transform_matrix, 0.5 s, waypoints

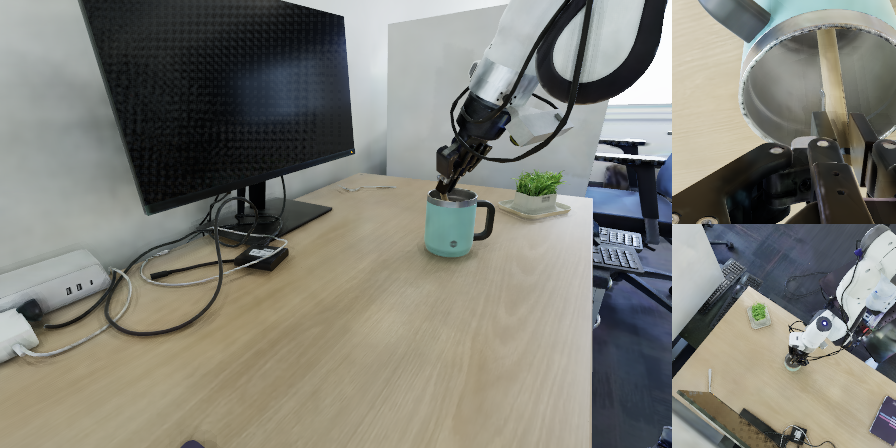R 585 65 129, 42 5 -91, -11 99 1, 14. Camera 186 539 302, 80 -46 -38, -52 -85 -5
matrix: -0.900 -0.106 0.422 0.585 -0.093 0.994 0.052 0.065 -0.425 0.007 -0.905 0.129; gripper: 0.014

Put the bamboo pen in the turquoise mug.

matrix: -0.900 -0.106 0.422 0.584 -0.094 0.994 0.050 0.064 -0.425 0.006 -0.905 0.134; gripper: 0.028
